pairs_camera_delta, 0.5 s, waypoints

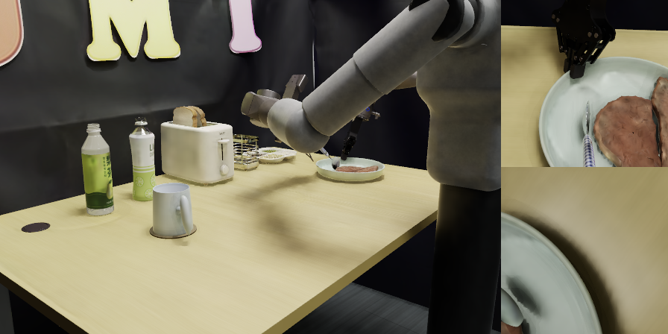R 306 -30 1564, -35 94 -1, 6 3 100, 5. L 189 -78 1402, 61 26 74, 75 8 -65, 10. Camera 377, -1 -97 -24

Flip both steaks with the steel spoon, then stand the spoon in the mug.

R: grip=-5 | L: position x=-3 y=+8 z=+7 rotation rx=-4.9 ry=+1.3 rz=-5.0 grip=-10
